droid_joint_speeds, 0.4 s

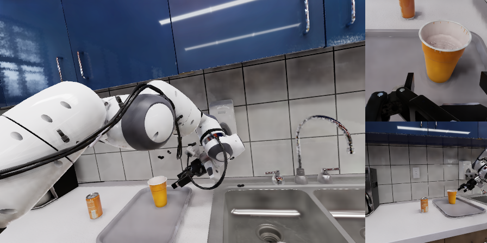R joints -29 54 5 -71 49 90 46, 672 -79 117, 1 88 -48, 100 0 1, 87. Camera -58 -344 469, 96 25 -11, 24 -96 -14

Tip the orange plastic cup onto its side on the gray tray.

[-0.01, 0.08, 0.03, 0.07, 0.00, -0.03, 0.00, 0.00]
